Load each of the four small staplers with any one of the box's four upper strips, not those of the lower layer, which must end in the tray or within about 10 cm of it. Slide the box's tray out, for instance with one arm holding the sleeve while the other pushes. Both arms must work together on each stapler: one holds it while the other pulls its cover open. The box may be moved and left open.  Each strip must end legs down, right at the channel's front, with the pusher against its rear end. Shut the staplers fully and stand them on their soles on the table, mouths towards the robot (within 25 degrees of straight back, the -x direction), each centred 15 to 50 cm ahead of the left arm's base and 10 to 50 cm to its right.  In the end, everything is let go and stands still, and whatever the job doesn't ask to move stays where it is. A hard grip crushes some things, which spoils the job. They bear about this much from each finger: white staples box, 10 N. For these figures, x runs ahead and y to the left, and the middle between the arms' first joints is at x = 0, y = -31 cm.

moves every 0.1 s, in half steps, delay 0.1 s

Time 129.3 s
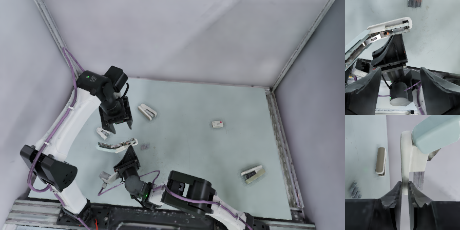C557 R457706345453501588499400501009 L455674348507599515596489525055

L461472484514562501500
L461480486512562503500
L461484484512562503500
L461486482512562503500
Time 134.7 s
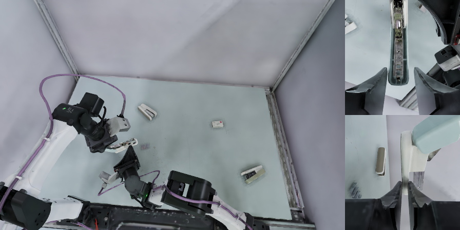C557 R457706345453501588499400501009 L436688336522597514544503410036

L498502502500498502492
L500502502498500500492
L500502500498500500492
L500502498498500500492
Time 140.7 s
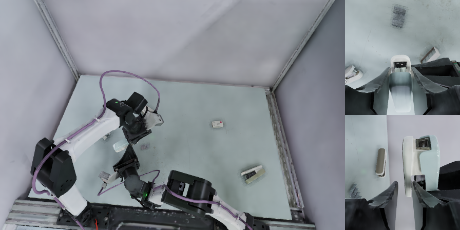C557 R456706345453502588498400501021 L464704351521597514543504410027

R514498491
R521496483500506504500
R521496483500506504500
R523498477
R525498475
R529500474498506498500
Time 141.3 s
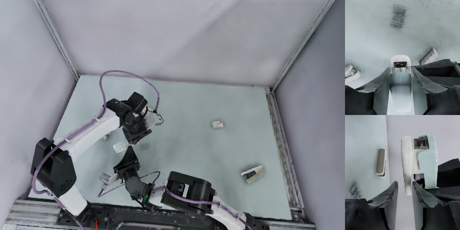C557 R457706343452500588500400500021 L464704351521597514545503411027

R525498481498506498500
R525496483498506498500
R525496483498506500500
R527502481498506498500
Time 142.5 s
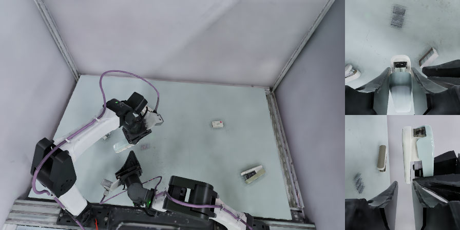C557 R459706338452501588499400501021 L464704351521597514546503411027

R510502497
R506504498
R502506498
R500506498
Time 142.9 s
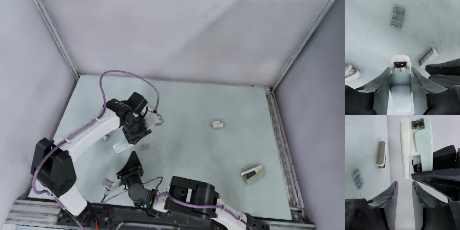C557 R461706338454501589499400501021 L464704351521597514546503411027

hold
hold
hold
R507500490500496502500
R517496479500494506500
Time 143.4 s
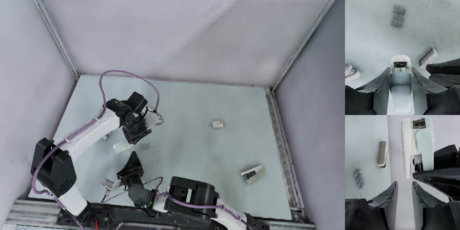C557 R461706338454501589500400501021 L464703351521597514545503411027

R532494470496484506529
R538486466493476510529
R555484471485468511521
R561486475479464511500
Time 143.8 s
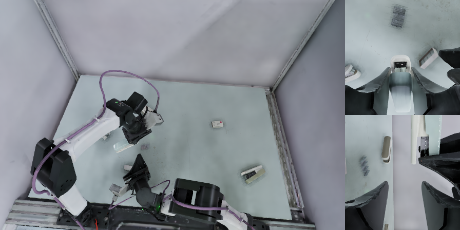C557 R469708333450505586497400504049 L464703351521597514545503411027

R547492483478468509500
R550500491476472505500 L500494498500504500490
R554514495472476500500 L502490494500508502490
R570526490468476492500 L502484492500512502490
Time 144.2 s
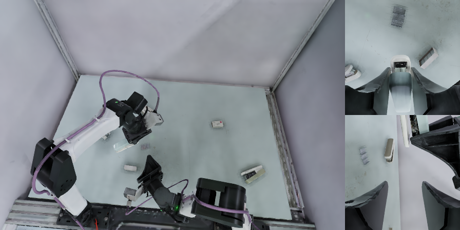C557 R479704330438509578502401514049 L464703351521597514545503411027

R578526492466482492500 L509488489500518502490
R578524492464484492500 L515494485500524502490
R566532490465488490500 L519498485500524502490
R569536488463490488500 L527504481500532502490
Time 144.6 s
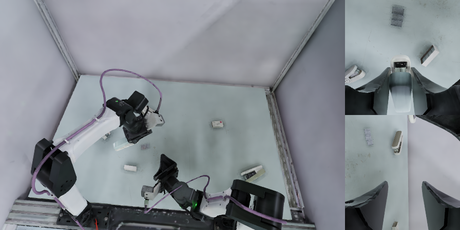C557 R493701330434518573503404527049 L465701351521597513538504408027

R571540486459492488500 L533508478500538502490
R561544487465492486500 L529510480500534502490
R565540486461496490500 L535514476500540502490
R567544484457496490500 L539520472498544504490
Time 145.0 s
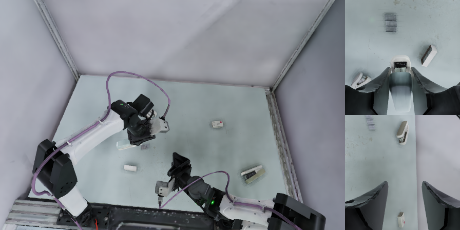C557 R504698330433525570505408538049 L469701348521597511523507403027

R581542482452500493500 L546526465498552506490
R587532479450502499500 L552532461496556506490
R585532473444504503500 L550532461496556506490
R581532472440506505500 L548532461496556504490
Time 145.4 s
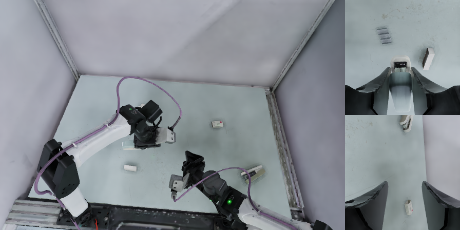C557 R517696330434530569513414550049 L476703344521597507498508400027

R553532475450502503500 L533524472496540502490
R547512479454506508500 L535524472496540502490
R549504481455510512500 L534526470498542502490
R541496486463510512500 L531526474498536502490
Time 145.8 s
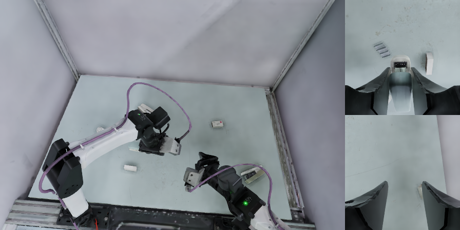C557 R529696329437539568522426563049 L482706340521598503477508403027

R550480493467516518500 L538528468496542502490
R550480493467516522500 L542530468496546502490
R560480495463522526500 L548534463496552504490
R568472496466528530500 L556532459498556502490
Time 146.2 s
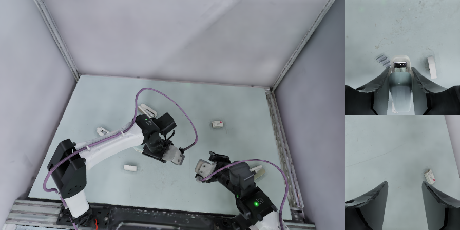C557 R539692329443541571538436567049 L487708336519598499458507410027

R558472493468526532500 L558528459498558500490
R552476493470526534500 L554526459498556500490
R552480495472526534500 L554526461498554500490
R554478497474528535500 L554528459496554500490
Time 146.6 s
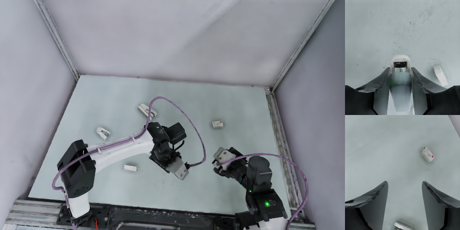C557 R552688330453541578560450562049 L495712330516598494434506425027

R556476499478528535500 L554530457496554500490
R556478501478528537500 L554530457496554502490
R552482501480526537500 L552530455496554502490
R548484501482524537500 L552532455494554502490
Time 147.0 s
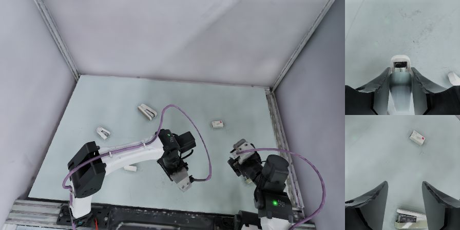C557 R565684331465541585579464549049 L503715325514599491417507444027

R540486500486520533500 L550534453494556502490
R532488500490516531500 L549534451492558502490
R512490501491506523500 L545536451492558502490
R498494502493498516500 L543538452492556502490
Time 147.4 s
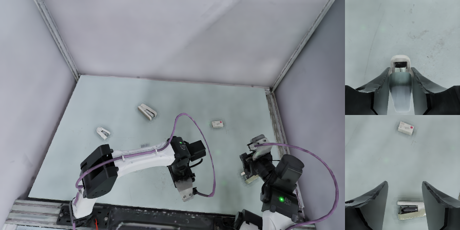C557 R574683331475541588590477536049 L513719319512598487405507468027

R488494503495492512500 L526530463494540502490
R488494503496490508500 L520530467494532504490
R490494503496492508500 L516528471494526502490
R490494503496492506500 L513522477494518502490
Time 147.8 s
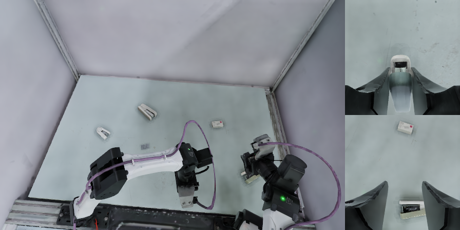C557 R575682331474541588591481536049 L518723315509598485401507488027

R492496502496494506500 L511528477494516502490
R496498502 L509528479494512502490
L509524481494508502490
L507526484494506502490
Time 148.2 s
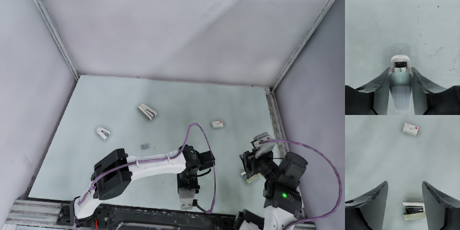C557 R573682331470541586591484539049 L520725313507598484400507495027

L505526486
L503526488
L501528488
L497532486494500502490
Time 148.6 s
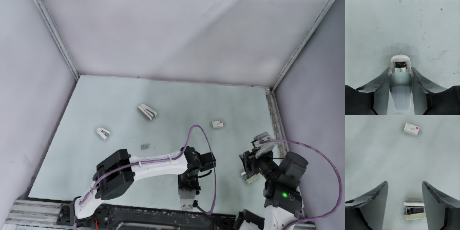C557 R573682331470541586591485539049 L521727313507598483400507497027

L493534484494500504490
L489532485494500506490
L485532483492500506490
L483530483492500508490
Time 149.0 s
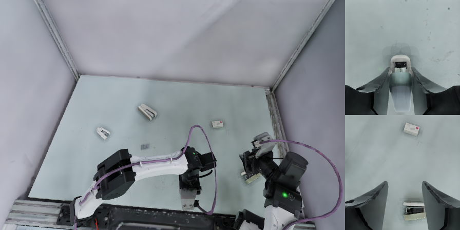C557 R573682331470541586591485539049 L522727313509598484400508497027

L483528483492500508490
L483528483492500508490
L483526483492500508490
L483524483494500506490
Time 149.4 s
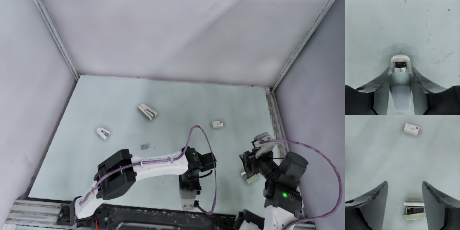C557 R573682331470541586591485539049 L522729313508598483400508497027

L487516487496500504490
L494506492
L498502494
L498502494
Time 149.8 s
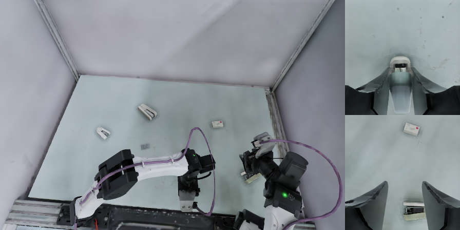C557 R573682331470541586591485539049 L521731312506598482400506497027

L498502494
L498502494
L498500496
L498500496
